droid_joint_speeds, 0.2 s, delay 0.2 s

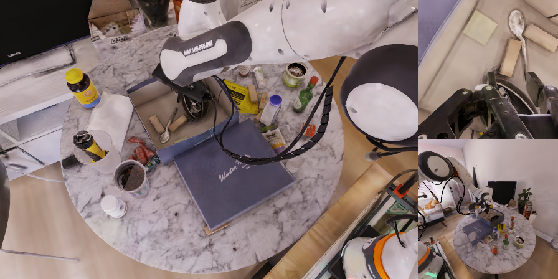R joints 0 33 3 -102 15 138 61, 665 65 173, 3 21 -98, 94 33 10, 39. Camera 240 320 884, 35 -28 -89, -65 -76 -1

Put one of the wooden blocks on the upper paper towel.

[-0.01, 0.08, 0.02, 0.00, 0.09, 0.08, 0.08, 0.56]
